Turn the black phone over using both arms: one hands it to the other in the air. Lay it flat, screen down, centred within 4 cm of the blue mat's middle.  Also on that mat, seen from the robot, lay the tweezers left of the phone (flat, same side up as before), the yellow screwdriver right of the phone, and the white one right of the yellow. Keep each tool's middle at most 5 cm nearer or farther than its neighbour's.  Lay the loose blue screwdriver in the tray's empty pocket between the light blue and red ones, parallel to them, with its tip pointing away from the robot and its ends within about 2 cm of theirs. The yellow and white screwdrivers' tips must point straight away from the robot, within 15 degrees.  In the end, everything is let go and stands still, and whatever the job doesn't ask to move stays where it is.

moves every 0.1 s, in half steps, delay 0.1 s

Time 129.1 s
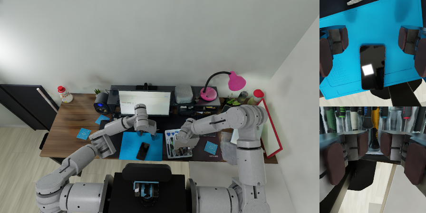C556 R536826363498600499600502507031e569647331 L472815392503600509594500466095e402747358

R503498500514498500500
R503498500516500502500
R503498500516500502500
R504498499514500500500 L500500500500500500505
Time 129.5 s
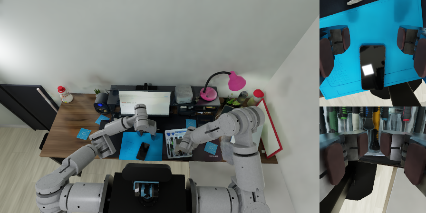C556 R536826363497600509600502508031e559643323 L472815392503600509594500466092e402747358

R504498499511500500500
R503500500
L500500500500500500506
R501502501
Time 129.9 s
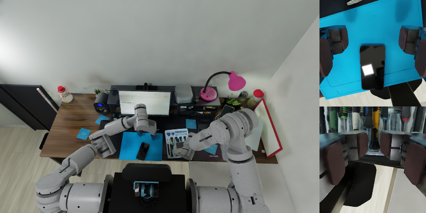C556 R536826363497599516600502508031e549642316 L472815392503600509594500466096e402747358

hold
L500500500500500500507
R500502500
hold
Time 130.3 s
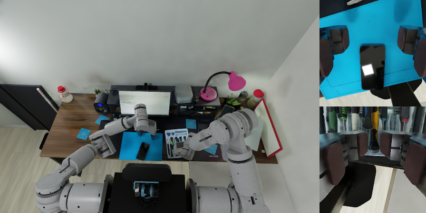C556 R536826363497599516600502509031e549642316 L472815392503600509594500466093e402747358

R501502499 L500502500500500500506
R500502500
R500504500
hold
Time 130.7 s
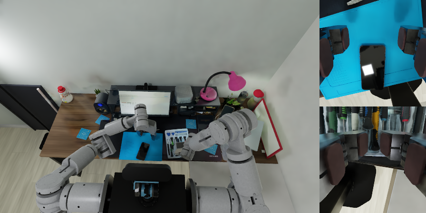C556 R536826363497599516600502509031e549642316 L472815392503600509594500466096e402747358

R500504500
hold
R500500500
hold
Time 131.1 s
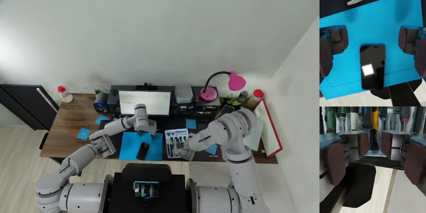C556 R536827363497599516600502509031e548643316 L472815392503600509594500466095e402747358

hold
hold
hold
L500500500500500500505
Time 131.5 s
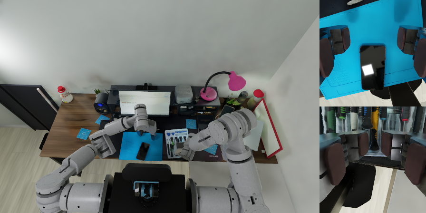C556 R536827363497599516600502509031e548643316 L472815392503600509594500466095e402747358

hold
hold
L500500500500500500506
hold
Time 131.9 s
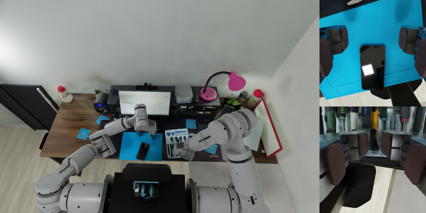C556 R536827363497599516600502509031e548643316 L472815392503600509594500466096e402747358

hold
L500500500500500500507
hold
hold
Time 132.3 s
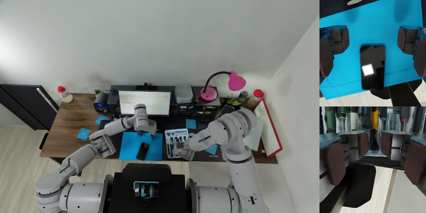C556 R536827363497599516600502509031e548643316 L472815392503600509594500466093e402747358

L500500500500500500505
hold
hold
L500500500500500500505
